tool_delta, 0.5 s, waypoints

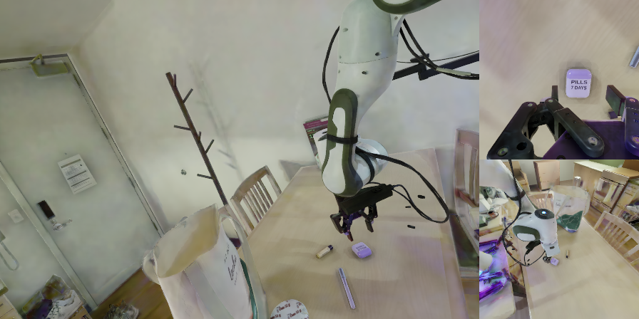R 199 538 690, 1 100 0, -99 1 -13, 66. Camera 623, -9 24 97, 93 37 0

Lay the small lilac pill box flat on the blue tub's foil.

R495508570499501502501
